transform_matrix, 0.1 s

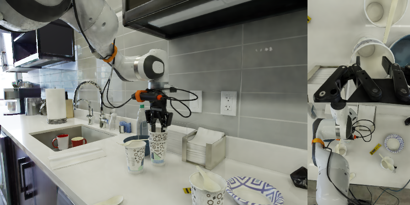R 661 54 142, -1 0 -100, -1 100 0, 52. Camera 106 -423 345, 74 67 -10, 67 -74 -1
matrix: -1.000 -0.011 -0.005 0.661 -0.011 1.000 0.002 0.054 0.005 0.002 -1.000 0.142; gripper: 0.052

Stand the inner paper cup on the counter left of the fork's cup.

matrix: -1.000 -0.010 -0.004 0.659 -0.010 1.000 0.005 0.056 0.004 0.005 -1.000 0.144
